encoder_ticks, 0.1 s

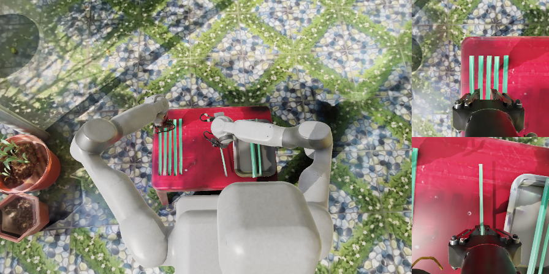R joints 8 71 -76 81 148 -28 62, 422 -9 49, 0 0 -100, 17 -99 0, 7. L joints -29 -55 103 -75 -152 37 -33, 502 260 72, -1 0 -100, 4 -100 0, 24. Camera 47 56 1433, 29 0 -96, -2 -100 -1
2140,2858,1184,2973,3732,1731,2753,7,1719,1419,3224,1200,319,2464,1671,24

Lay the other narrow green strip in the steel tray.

2137,2807,1191,3006,3725,1736,2753,0,1719,1419,3224,1200,319,2464,1671,24
